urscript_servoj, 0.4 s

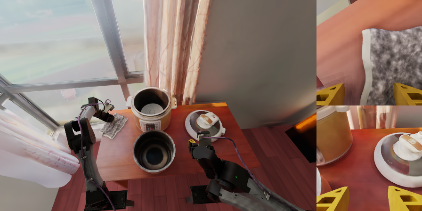R joints 51 34 40 -46 42 30, 206 -203 231, 88 1 -48, 1 -100 0, 38. L joints 14 139 112 -47 19 42, 525 359 19, 33 -26 -91, -51 -86 6, 48. Camera -45 -6 835, 63 -2 -77, -5 -100 -2
servoj([0.8832, 0.6007, 0.6943, -0.7988, 0.7392, 0.5273]) # right
rq_move(151) # right
servoj([0.2502, 2.4339, 1.9564, -0.8189, 0.3398, 0.7341]) # left
rq_move(122) # left

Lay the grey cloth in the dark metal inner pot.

rq_move(149) # right
servoj([0.2390, 2.4616, 1.9466, -0.7623, 0.3110, 0.7341]) # left
rq_move(255) # left
